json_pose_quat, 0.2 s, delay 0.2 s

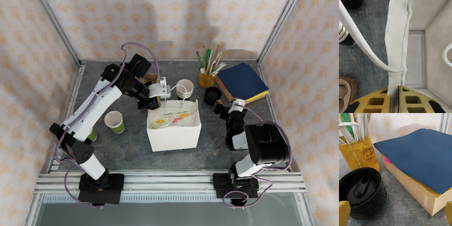R 363 -310 103, 96 -12 -24, -16 -98 -14, 93. L 249 35 277, 3 -53 -85, -100 -9 1, 2. Camera -176 -15 970, 49 1 -87, 0 -100 -1
{"right": {"position": [0.363, -0.310, 0.103], "rotation": [0.006, -0.781, 0.106, -0.615], "gripper": 0.093}, "left": {"position": [0.249, 0.035, 0.277], "rotation": [0.193, 0.709, -0.648, 0.200], "gripper": 0.002}}

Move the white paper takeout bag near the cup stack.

{"right": {"rotation": [0.006, -0.781, 0.106, -0.616]}, "left": {"position": [0.251, 0.027, 0.257], "rotation": [0.189, 0.712, -0.644, 0.206], "gripper": 0.000}}
